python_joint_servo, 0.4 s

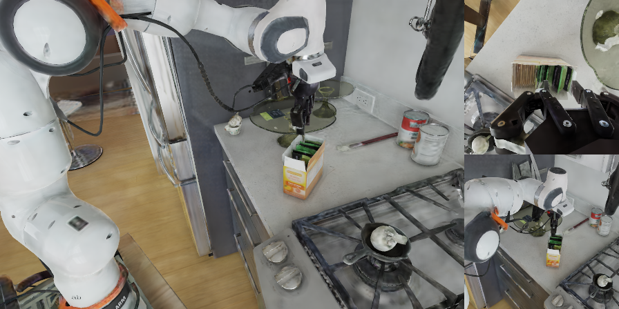R joints 17 6 -27 -108 8 120 57, 609 -72 189, 12 5 -99, 93 33 13, 40. Camera 38 -491 576, 50 67 -55, 75 -65 -10
arm.servo_j([0.305, 0.096, -0.464, -1.890, 0.138, 2.095, 0.996])
arm.gripper.move(0.040)

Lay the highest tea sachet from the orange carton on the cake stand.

arm.servo_j([0.299, 0.083, -0.474, -1.927, 0.122, 2.126, 1.050])
